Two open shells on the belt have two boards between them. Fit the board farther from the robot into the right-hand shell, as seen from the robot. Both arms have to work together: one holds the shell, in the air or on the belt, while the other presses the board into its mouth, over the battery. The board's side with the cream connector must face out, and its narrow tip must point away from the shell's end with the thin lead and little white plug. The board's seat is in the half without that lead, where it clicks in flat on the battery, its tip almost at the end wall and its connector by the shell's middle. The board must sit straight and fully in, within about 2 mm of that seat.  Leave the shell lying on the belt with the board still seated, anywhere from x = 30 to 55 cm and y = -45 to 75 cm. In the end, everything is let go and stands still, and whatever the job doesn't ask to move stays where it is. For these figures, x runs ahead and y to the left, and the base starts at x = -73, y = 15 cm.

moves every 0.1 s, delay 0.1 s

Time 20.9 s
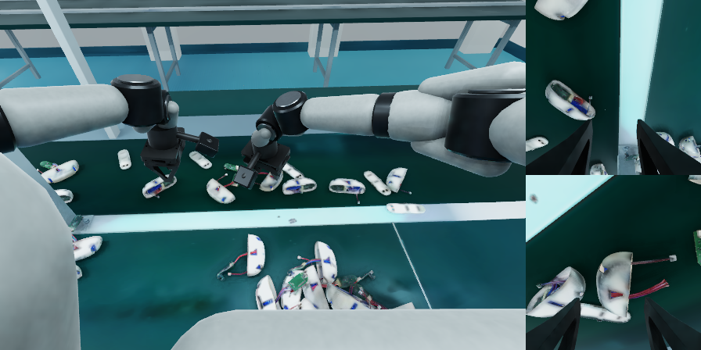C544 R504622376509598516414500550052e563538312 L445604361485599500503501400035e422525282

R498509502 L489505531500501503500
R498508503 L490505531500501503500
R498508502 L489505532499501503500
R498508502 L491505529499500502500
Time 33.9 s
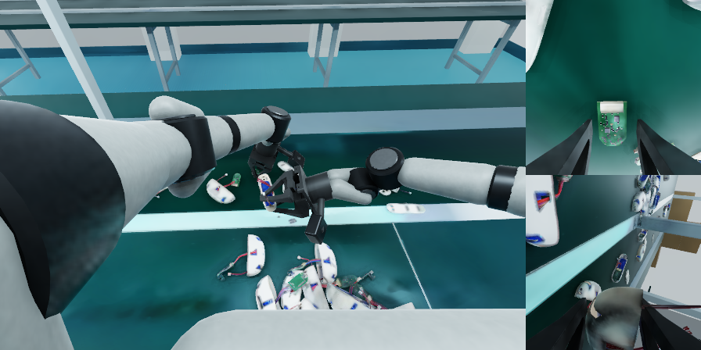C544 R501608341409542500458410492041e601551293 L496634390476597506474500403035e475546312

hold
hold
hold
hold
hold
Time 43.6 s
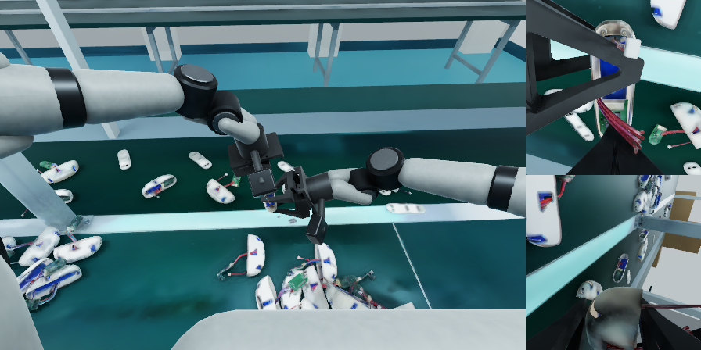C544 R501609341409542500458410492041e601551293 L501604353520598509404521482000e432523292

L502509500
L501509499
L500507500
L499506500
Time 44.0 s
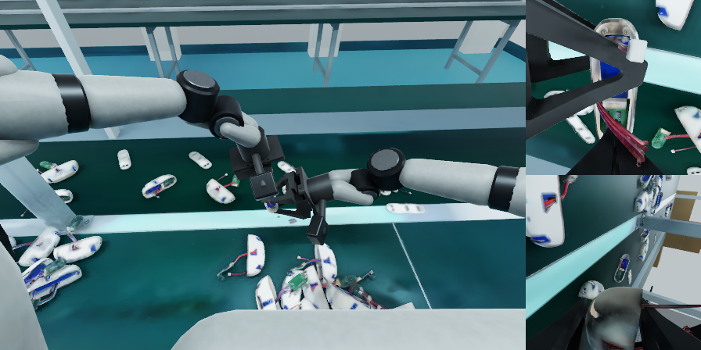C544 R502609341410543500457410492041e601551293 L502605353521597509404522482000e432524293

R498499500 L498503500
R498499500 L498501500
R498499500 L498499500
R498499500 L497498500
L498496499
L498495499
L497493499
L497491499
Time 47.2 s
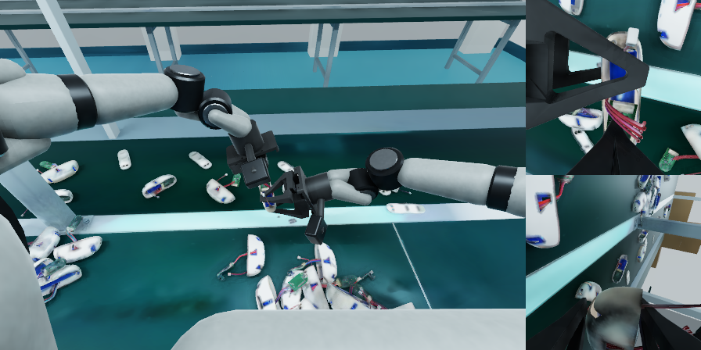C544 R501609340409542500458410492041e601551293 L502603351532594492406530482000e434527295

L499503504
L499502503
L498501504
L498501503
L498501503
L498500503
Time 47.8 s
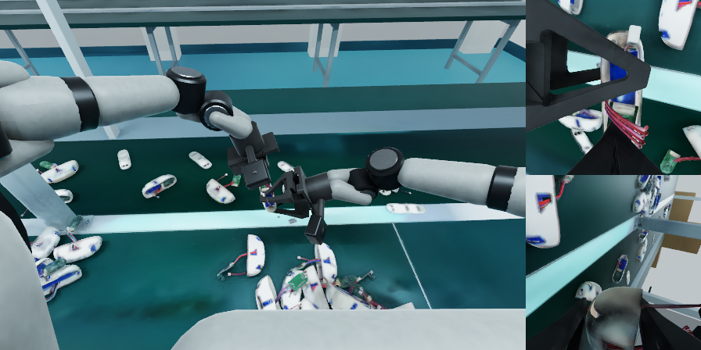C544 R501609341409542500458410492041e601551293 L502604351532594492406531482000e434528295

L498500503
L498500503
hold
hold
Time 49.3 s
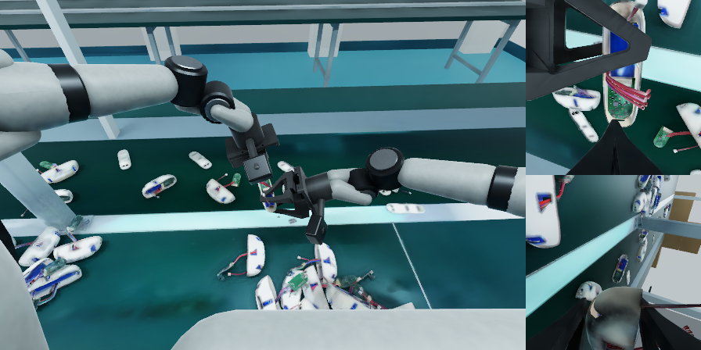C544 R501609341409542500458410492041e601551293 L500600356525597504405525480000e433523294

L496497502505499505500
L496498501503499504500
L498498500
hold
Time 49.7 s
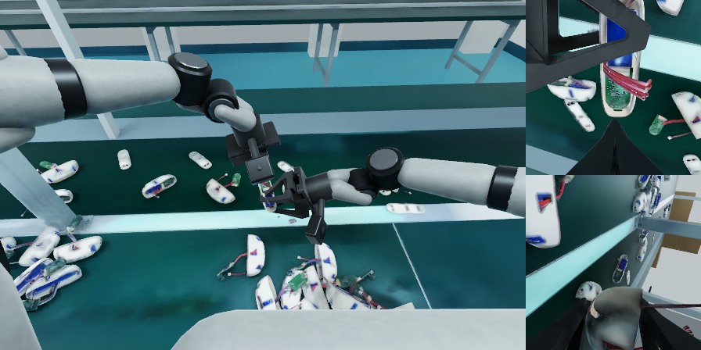C544 R501609341409542500458410492041e601551293 L500600357521597509405522480000e433522293

hold
hold
hold
hold
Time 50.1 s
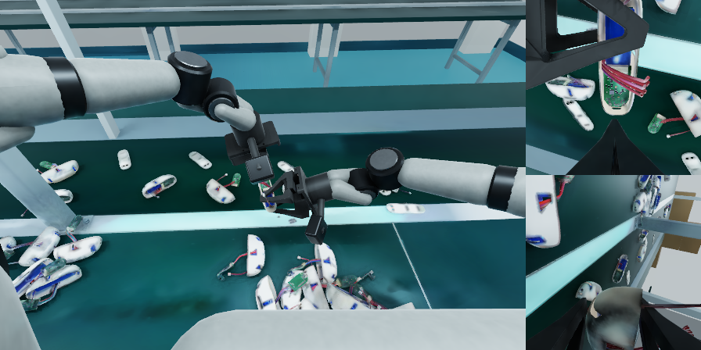C544 R501609341409542500458410492041e601551293 L499599357520598509404522480000e433522293

hold
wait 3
L488492499500500500540
L476483500500500500540
L467476502501499500529
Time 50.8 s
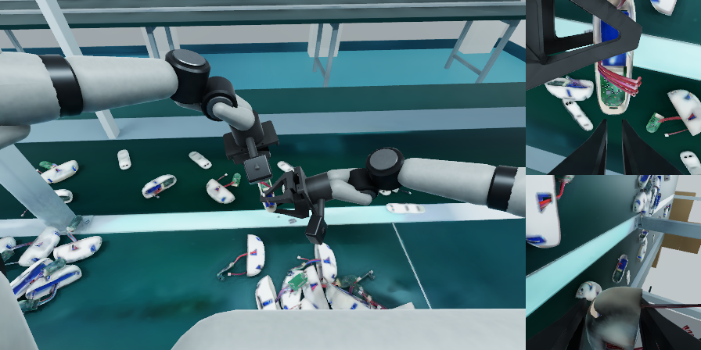C544 R501609341409542500458410492041e601552293 L496597356520598508404521481031e431520291

Re503510496 L477483503501499500509
Re503512495 L476488501501497500500
R501503499 L471489499501496500500
R502506497 L461488499501494501500
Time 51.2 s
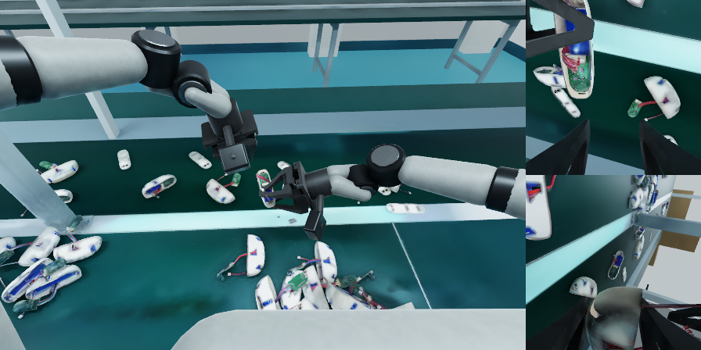C544 R501607341409542500459409491041e601553292 L485591356518598510404520478039e428516286

R501501501 L475490500501496500500
R500501506499503495490 L477495498502496500500
R501503512499506491490e501500499 L472498497502494501500
R499500514499507491490e501497501 L461498498503491503500
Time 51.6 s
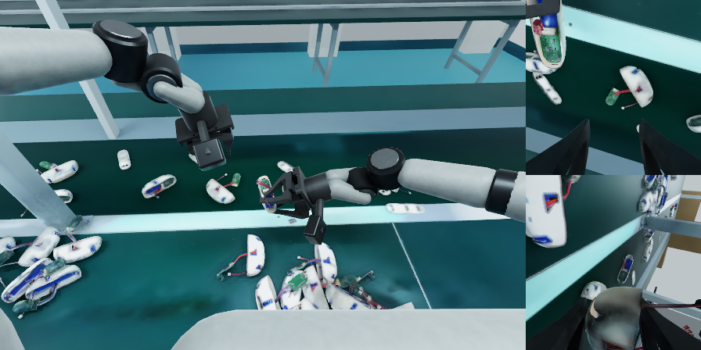C544 R501611341413549502451413494041e601553292 L474589355516598513406519472039e424513279

R498496512499505495490 L472497500503493502500
R499497511499504494490 L474498498502494501500
R499500512498506491490 L470499498503492501500
R498500515498507490490 L460499498503490503500
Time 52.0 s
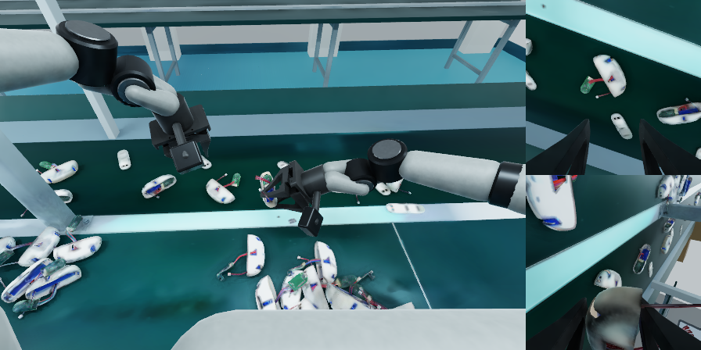C544 R503611346420559507440420500041e601551293 L462589354511598518409517463039e422510273

R496497510499504495490 L472499499502493502500
R496498513499505492490 L490498501
R499502519498509486490
R497499523498510484490
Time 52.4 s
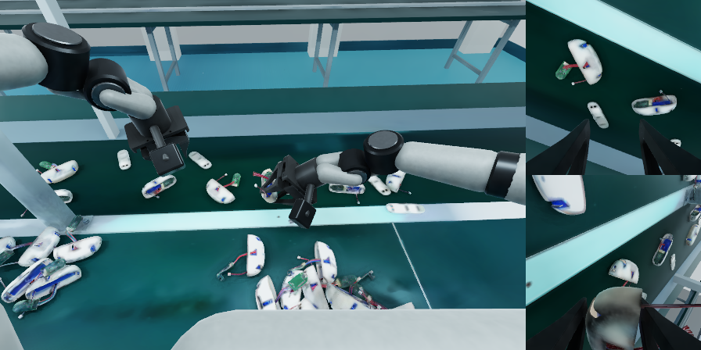C544 R502613351431572512429430507041e599548295 L455588354508598520411516457039e420509269

R497499522498510485490
R497500522497510485490
R497502520496510484490
R497501521497510484490
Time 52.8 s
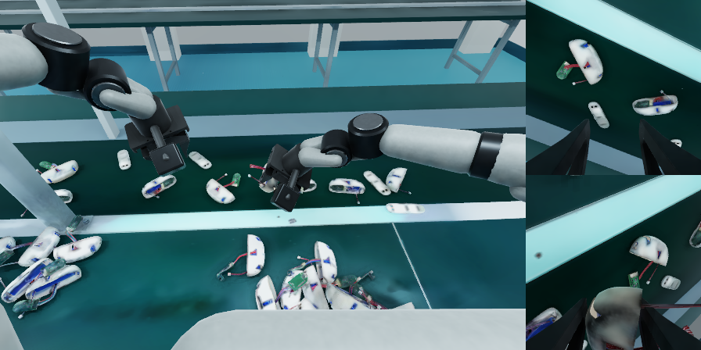C544 R503614360453586517416450520041e593545300 L455588354508598520411516457039e420509269

R496500521498509485490
R496502520497509485490
R496503520497510485490
R495505519497510485490
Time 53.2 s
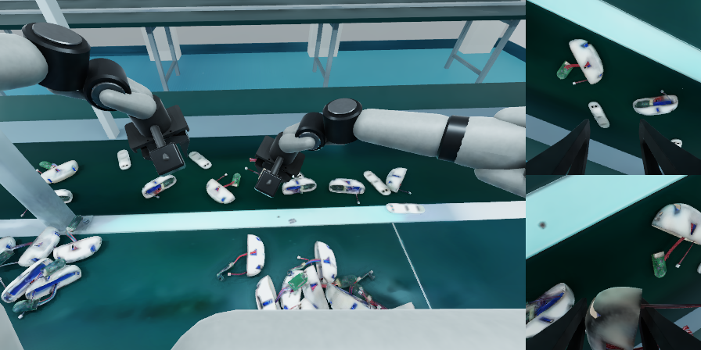C544 R503616369477595519410472534041e583544306 L455588354508598520411516457039e420509269

R495507518496509484490
R495517517497509485490
R494523516498508487490
R494519510498505492490
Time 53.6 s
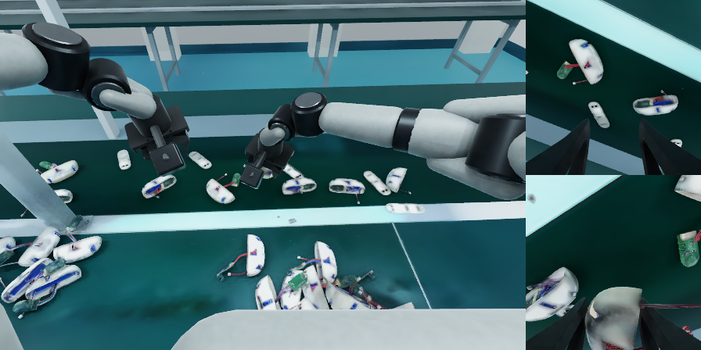C544 R503622377502598518411493546041e571545310 L455588354508598520411516457039e420509269

R495518504498503496490
R496517503499502497490
R499517503499502497490
R496512500
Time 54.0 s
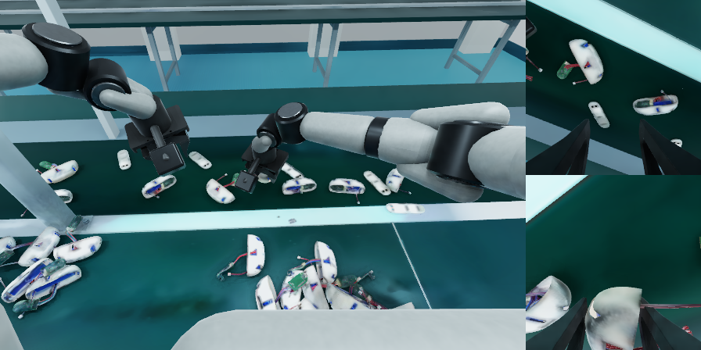C544 R503629378509598516413500549041e563548312 L455588354508598520411516457039e420509269

R496509500
R497508501
R497507501
R497504499
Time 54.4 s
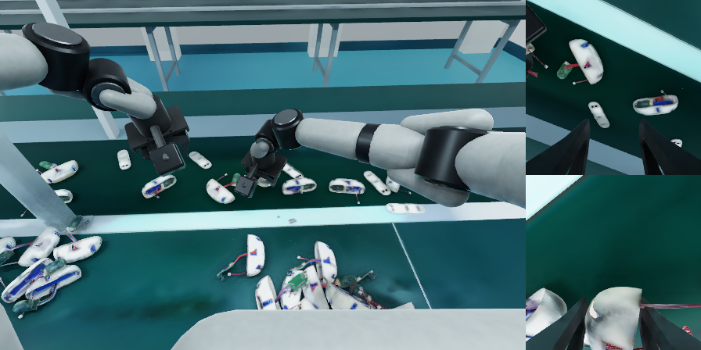C544 R503633378510598516413501549041e560550312 L455588354508598520411516457039e420509269

R497503499
R497504500
R498506500
R497506500
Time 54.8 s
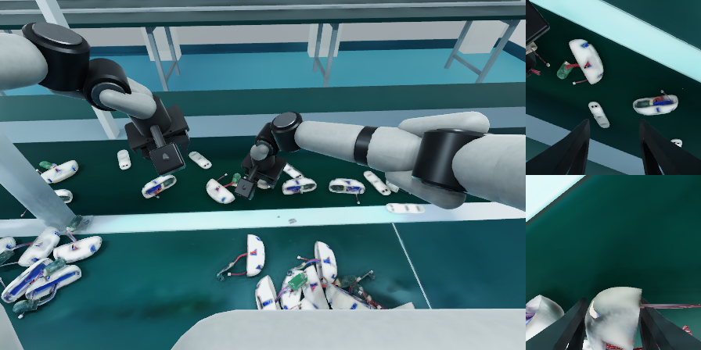C544 R503635378509598516413501549041e559551312 L455588354508598520411516457039e420509269

R497505500
R497502500
R497501500
R497500500
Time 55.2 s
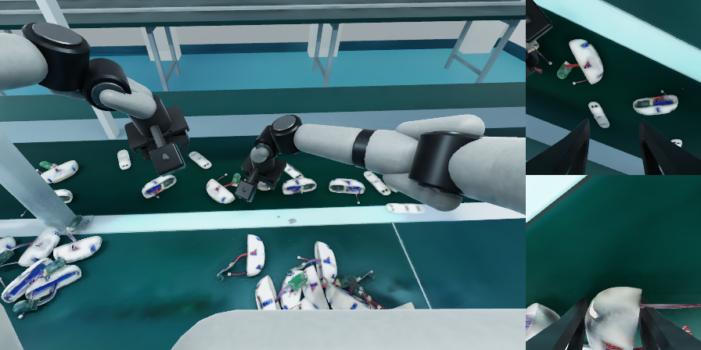C544 R503636378509598516413501549041e559552311 L455588354508598520411516457039e420509269

R497500500
R497500500
R497500500
hold
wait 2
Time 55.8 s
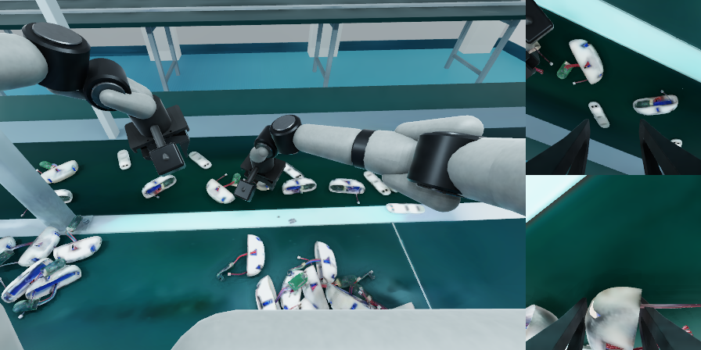C544 R502636378509598515413500549041e559552311 L455588354508598520411516457039e420509269

hold
R500500500500501500514
R500500500500501500509
R500499500500501500508
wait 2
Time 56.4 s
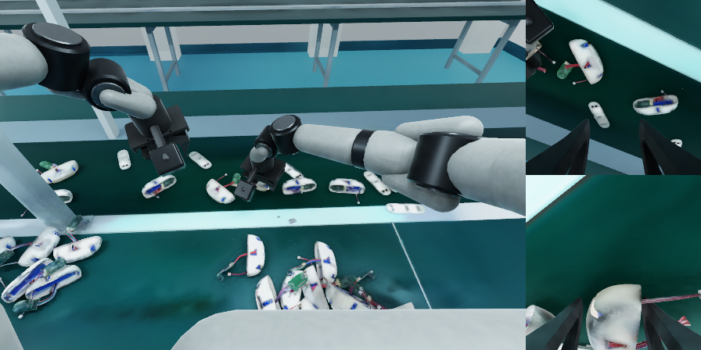C544 R502636378508598515413500549048e559552311 L455588354508598520411516457039e420509269

hold
R499484497
R498468495
R498457494
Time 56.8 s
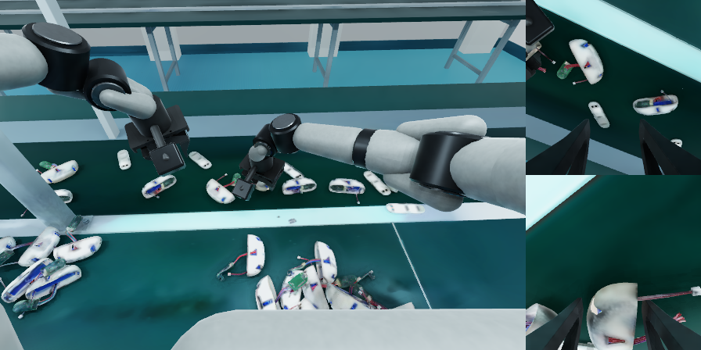C544 R500630376507599515413499549048e561550312 L455588354508598520411516457039e420509269

R504458496
R507460495
R508461494
R505476496
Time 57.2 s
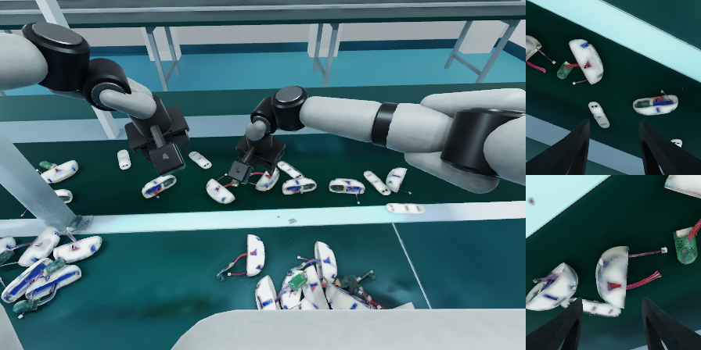C544 R501613374508599515413499549048e566543312 L455588354508598520411516457039e420509269

R504492499e502490500
R502501498e499495500
R501502498
hold
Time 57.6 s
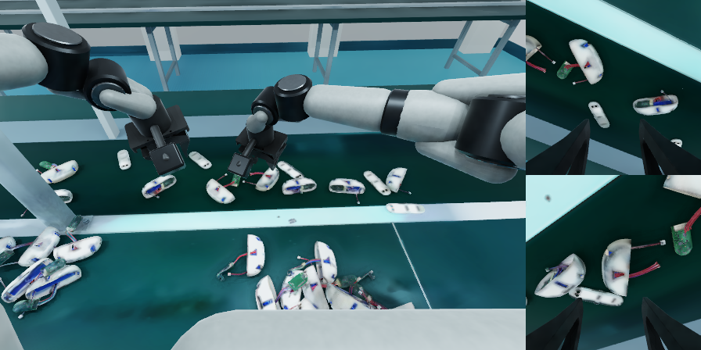C544 R501611374508598515413500549048e568540312 L455588354508598520411516457039e420509269

hold
hold
hold
hold
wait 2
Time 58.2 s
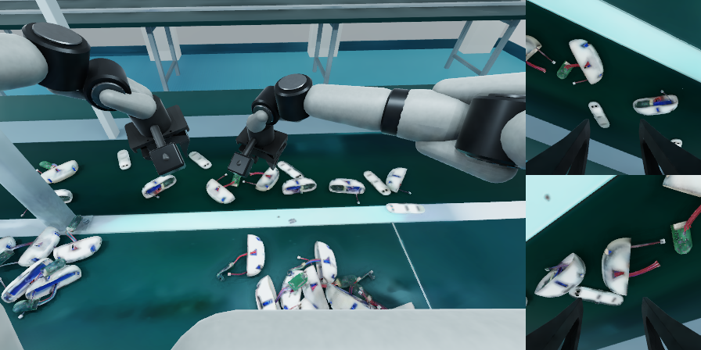C544 R501611374508599515413500549048e568539312 L455588354508598520411516457039e420509269

hold
hold
hold
hold
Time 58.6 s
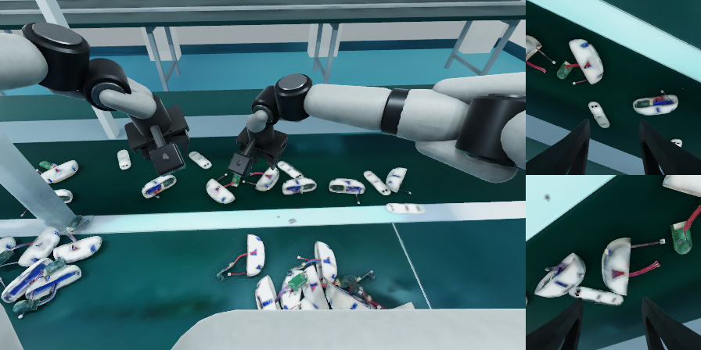C544 R501611374508599515413500549048e568539312 L455588354508598520411516457039e420509269

hold
hold
hold
hold
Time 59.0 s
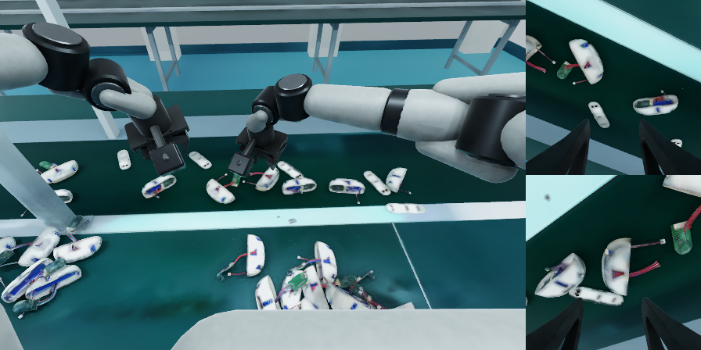C544 R501611374508599515413500549048e568539312 L455588354508598520411516457039e420509269

done
